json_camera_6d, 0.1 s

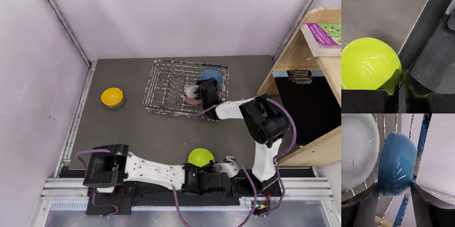R 206 -155 950, 1 -63 78, -2 -78 -62, 50. L 161 242 766, 53 -6 85, 49 84 -25, 5. Camera 854, -4 -49 -87
{"right": {"position": [0.206, -0.155, 0.950], "rotation": [-1.000, 0.007, 0.023, -0.020, -0.780, -0.625], "gripper": 0.050}, "left": {"position": [0.161, 0.242, 0.766], "rotation": [0.693, -0.542, -0.474, 0.487, 0.838, -0.246], "gripper": 0.005}}

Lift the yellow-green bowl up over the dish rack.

{"right": {"position": [0.211, -0.140, 0.965], "rotation": [-0.999, 0.025, 0.035, -0.041, -0.810, -0.585], "gripper": 0.069}, "left": {"position": [0.157, 0.235, 0.757], "rotation": [0.685, -0.550, -0.477, 0.489, 0.833, -0.259], "gripper": 0.000}}
